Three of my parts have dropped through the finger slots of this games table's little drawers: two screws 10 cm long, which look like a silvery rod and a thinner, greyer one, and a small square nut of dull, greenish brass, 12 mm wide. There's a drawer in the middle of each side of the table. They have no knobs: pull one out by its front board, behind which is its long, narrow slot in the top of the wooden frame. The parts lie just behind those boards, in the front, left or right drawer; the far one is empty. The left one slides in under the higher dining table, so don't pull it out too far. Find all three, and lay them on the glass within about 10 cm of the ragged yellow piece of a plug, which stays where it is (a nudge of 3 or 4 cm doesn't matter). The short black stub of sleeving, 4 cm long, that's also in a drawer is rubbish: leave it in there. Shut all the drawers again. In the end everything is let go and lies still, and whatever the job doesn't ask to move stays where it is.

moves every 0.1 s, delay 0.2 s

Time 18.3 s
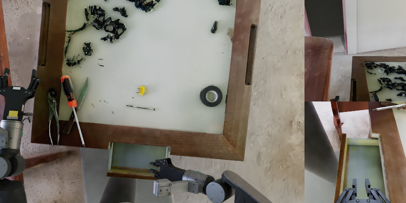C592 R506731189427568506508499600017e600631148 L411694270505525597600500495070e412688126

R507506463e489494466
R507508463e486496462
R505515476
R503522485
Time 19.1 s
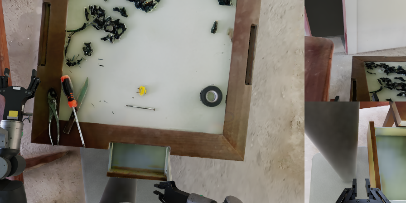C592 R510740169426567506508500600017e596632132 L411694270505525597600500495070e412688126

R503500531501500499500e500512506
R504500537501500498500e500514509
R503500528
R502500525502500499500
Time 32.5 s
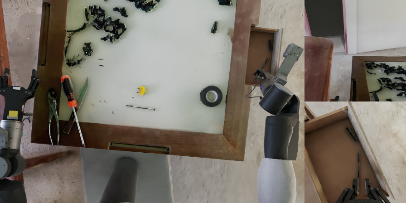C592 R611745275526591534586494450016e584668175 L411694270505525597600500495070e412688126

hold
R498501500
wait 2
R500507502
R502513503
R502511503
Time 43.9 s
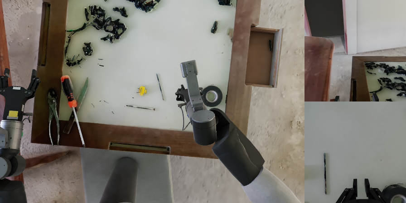C592 R538732262495591541599498517014e592655174 L411694270505525597600500495070e412688126

R541497507502504499500
R542497507502504498500
R540498506501504499500
R540498507501504499500
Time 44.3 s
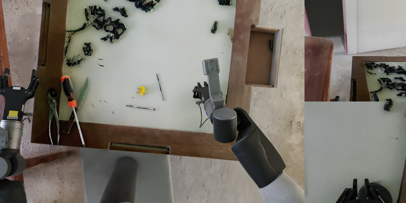C592 R553732263497591542599498512014e597646172 L411694270505525597600500495070e412688126

R540497507501504499500e505486496
R540497507501503499500e504487496
R539498507500503499500
R540498507501504499500
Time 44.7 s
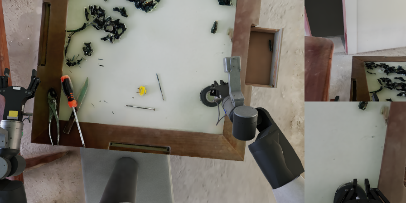C592 R566732265498591542600499508014e599640170 L411694270505525597600500495070e412688126

R539497508501504499500
R540497506501504499500
R539496508501504499500
R539496507501504499500
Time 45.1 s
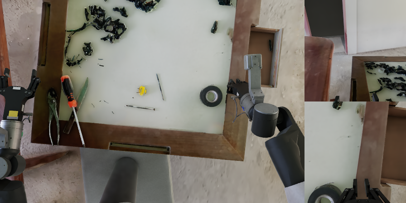C592 R580733266500591541600499503014e600636170 L411694270505525597600500495070e412688126

R538496508501504500500
R539496508501503499500
R538496509502503499500
R537496509502504500500
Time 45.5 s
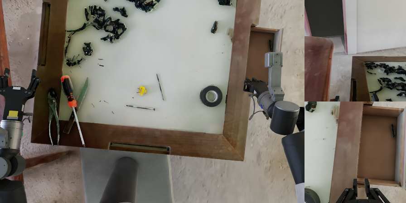C592 R595733268501591541600500498014e601634170 L411694270505525597600500495070e412688126

R537497508501504500500
R537498509501503500500
R536499509502503500500
R535500509502503500500
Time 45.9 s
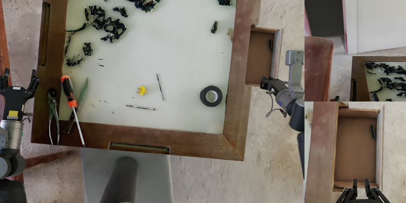C592 R610734269503591540600500494014e600637171 L411694270505525597600500495070e412688126

R535502509
R535503510
R525510509
R515516509
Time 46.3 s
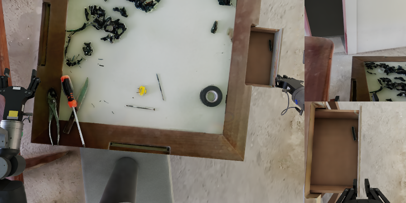C592 R624737271503592540600500492014e598642174 L411694270505525597600500495070e412688126

R500514507
R491507507
R485501507
R481499505
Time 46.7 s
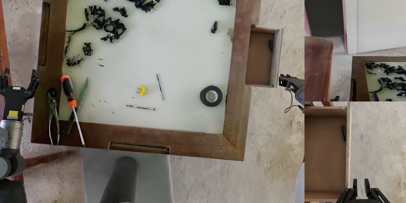C592 R628743272504591541600500491014e595648178 L411694270505525597600500495070e412688126

R472497505
R467497506
R477497505e499505494
R481497505e498506495
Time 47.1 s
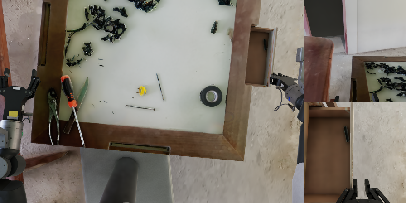C592 R619744273505591541599500490014e595649176 L411694270505525597600500495070e412688126

R480498505
R476498505
R484498504
R488497504
